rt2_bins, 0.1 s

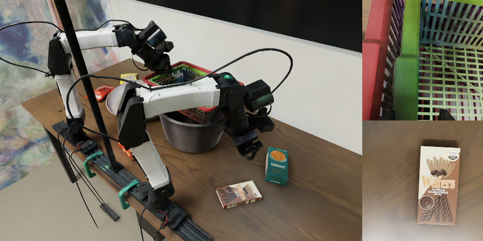R 233 -412 240, 30 -21 -93, -56 -83 0, 88. L 370 30 304, 68 -11 -72, 3 -98 18, 24. Camera -283 -571 759, 60 48 -64, 63 -77 1

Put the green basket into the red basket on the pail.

0 125 126 117 129 130 126 0 129 133 138 129 124 126 182
